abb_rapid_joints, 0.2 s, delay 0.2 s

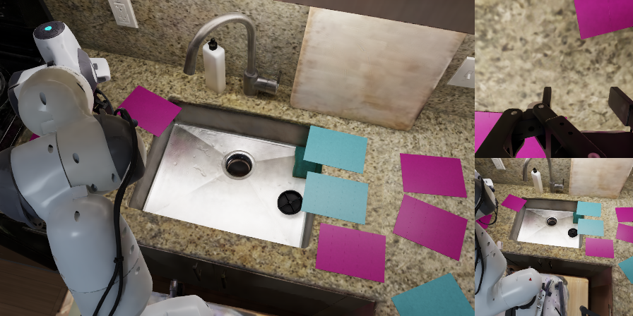R joints 25 33 5 -98 -2 131 51, 589 330 49, -1 1 -100, 33 94 1, 60. Camera -3 -165 1023, 46 5 -89, 12 -99 0
MoveAbsJ [24.9,32.8,4.7,-97.6,-2.4,131.1,50.7], vmax, fine, tool0;
g_MoveTo 60.0;

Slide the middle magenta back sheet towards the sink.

MoveAbsJ [40.5,32.6,2.9,-100.0,-2.5,133.3,49.0], vmax, fine, tool0;
g_MoveTo 59.0;
